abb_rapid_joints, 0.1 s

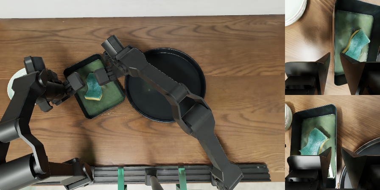R joints 43 139 119 -44 -8 16, 404 160 72, 23 40 -89, 51 -82 -24, 23. L joints 21 94 59 -44 12 -12, 309 331 74, 25 -13 -96, 50 -83 24, 24. Camera 63 34 781, 33 1 -95, 0 -100 0
T_ROB_R: MoveAbsJ [43.3,139.1,119.5,-44.0,-7.8,16.2], vmax, fine, tool0;
T_ROB_R: g_MoveTo 23.3;
T_ROB_L: MoveAbsJ [21.0,94.4,59.2,-44.2,12.1,-12.3], vmax, fine, tool0;
T_ROB_L: g_MoveTo 23.8;

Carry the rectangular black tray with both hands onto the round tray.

T_ROB_R: MoveAbsJ [43.7,143.3,121.9,-42.2,-7.7,16.4], vmax, fine, tool0;
T_ROB_R: g_MoveTo 24.0;
T_ROB_L: MoveAbsJ [20.0,97.7,57.0,-38.6,12.0,-13.8], vmax, fine, tool0;
T_ROB_L: g_MoveTo 25.0;
